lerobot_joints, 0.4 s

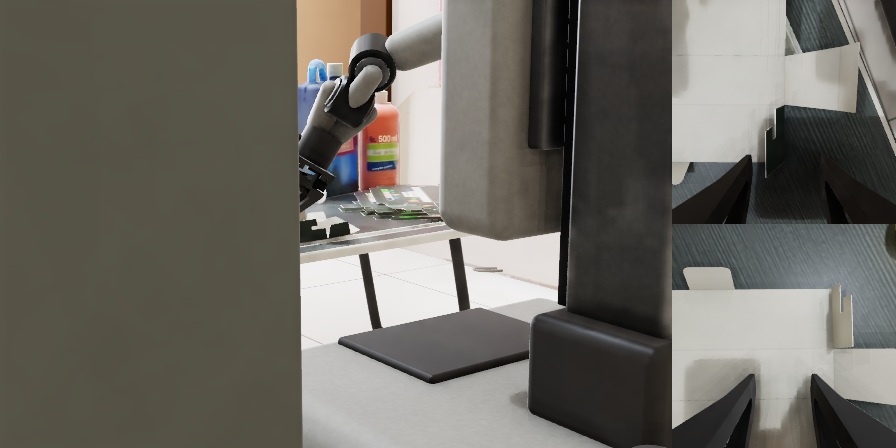R joints -41 27 -59 -77 22 32 -29, 508 -41 16, 22 47 -86, 92 -39 2, 35. L joints -55 33 -80 -80 4 6 -52, 415 68 27, -14 -33 -93, -93 38 0, 42. Camera -611 626 247, 81 -56 -18, -57 -82 0
{"right_j1.pos": -40.7, "right_j2.pos": 27.4, "right_j3.pos": -59.2, "right_j4.pos": -77.2, "right_j5.pos": 22.2, "right_j6.pos": 31.9, "right_j7.pos": -29.2, "right_grip.pos": 39, "left_j1.pos": -55.5, "left_j2.pos": 33.2, "left_j3.pos": -80.0, "left_j4.pos": -79.9, "left_j5.pos": 4.0, "left_j6.pos": 6.0, "left_j7.pos": -52.4, "left_grip.pos": 46}

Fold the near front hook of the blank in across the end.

{"right_j1.pos": -40.7, "right_j2.pos": 27.1, "right_j3.pos": -59.6, "right_j4.pos": -77.0, "right_j5.pos": 22.3, "right_j6.pos": 32.7, "right_j7.pos": -29.5, "right_grip.pos": 40, "left_j1.pos": -54.7, "left_j2.pos": 32.8, "left_j3.pos": -80.1, "left_j4.pos": -79.4, "left_j5.pos": 3.6, "left_j6.pos": 5.8, "left_j7.pos": -51.9, "left_grip.pos": 0}
